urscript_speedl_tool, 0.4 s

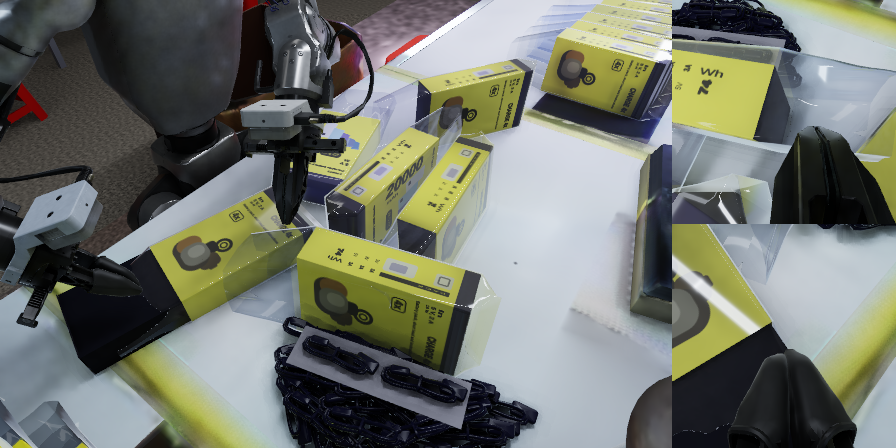R -226 364 290, 73 68 7, 7 3 -100, 0. L -69 336 360, -12 65 -75, -97 9 23, 0. Camera 446, -3 70 71, 100 5 0

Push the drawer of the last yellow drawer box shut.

speedl(in_tool([-0.091, 0.025, -0.063, -0.10, -0.10, 0.12]), a=5) # right
rq_move(255) # right
speedl(in_tool([-0.033, 0.062, 0.000, -0.02, -0.03, 0.00]), a=5) # left
rq_move(255) # left
